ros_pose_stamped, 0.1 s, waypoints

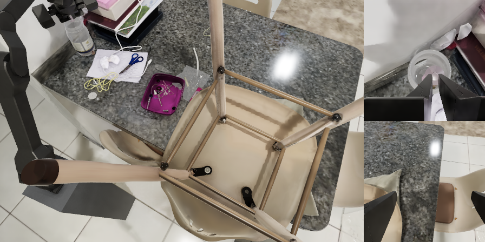R 348 -391 277, 76 2 -65, 2 -100 0, 86. L 491 588 172, 33 47 -82, 82 -57 1, 6. Camera 21 -10 648, 43 17 -89, 36 -93 0
right_pose: {position: {x: 0.3476, y: -0.3909, z: 0.2771}, orientation: {x: -0.909, y: -0.012, z: -0.417, w: 0.004}}
right_gripper: {position: 0.0860}
left_pose: {position: {x: 0.4909, y: 0.5884, z: 0.1724}, orientation: {x: -0.843, y: -0.446, z: -0.269, w: 0.136}}
left_gripper: {position: 0.0055}

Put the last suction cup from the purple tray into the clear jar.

right_pose: {position: {x: 0.3476, y: -0.3909, z: 0.2774}, orientation: {x: -0.908, y: -0.011, z: -0.418, w: 0.004}}
left_pose: {position: {x: 0.4906, y: 0.5893, z: 0.1725}, orientation: {x: -0.842, y: -0.448, z: -0.269, w: 0.135}}
left_gripper: {position: 0.0022}
